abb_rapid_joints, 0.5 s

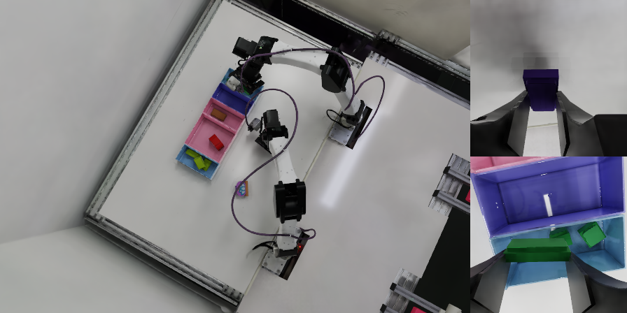R joints 5 124 107 -62 -33 -69, 444 -196 110, 10 56 -82, 98 -21 -3, 63. L joints -54 128 99 -59 2 -44, 214 -46 39, -1 -4 -100, -18 -98 5, 31. Camera 276 203 1336, 6 -10 -99, -88 -48 0
T_ROB_R: MoveAbsJ [5.4,124.4,106.8,-61.8,-33.3,-68.7], vmax, fine, tool0;
T_ROB_R: g_MoveTo 62.7;
T_ROB_L: MoveAbsJ [-54.4,128.1,98.8,-58.9,1.6,-43.9], vmax, fine, tool0;
T_ROB_L: g_MoveTo 30.7;

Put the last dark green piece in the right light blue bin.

T_ROB_R: MoveAbsJ [5.4,125.1,109.4,-64.3,-33.3,-70.1], vmax, fine, tool0;
T_ROB_R: g_MoveTo 51.3;
T_ROB_L: MoveAbsJ [-54.9,128.6,97.3,-59.9,0.1,-45.5], vmax, fine, tool0;
T_ROB_L: g_MoveTo 19.1;
